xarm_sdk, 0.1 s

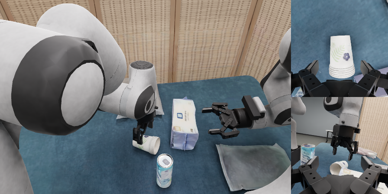R 424 -218 177, -1 100 0, 99 1 16, 85. L 446 13 98, 0 0 -100, 86 -52 0, 85. Camera -90 30 771, 75 -3 -66, -7 -100 -3
right.set_servo_cartesian([424.4, -217.5, 176.8, 89.8, -80.9, -179.3])
right.set_gripper_position(848)
left.set_servo_cartesian([446.1, 13.0, 97.7, -179.8, 0.2, 58.9])
left.set_gripper_position(849)

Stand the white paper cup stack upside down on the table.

right.set_servo_cartesian([423.5, -216.8, 177.8, 89.9, -81.0, -179.3])
left.set_servo_cartesian([449.9, 14.3, 84.3, -179.9, 0.2, 60.9])
left.set_gripper_position(850)
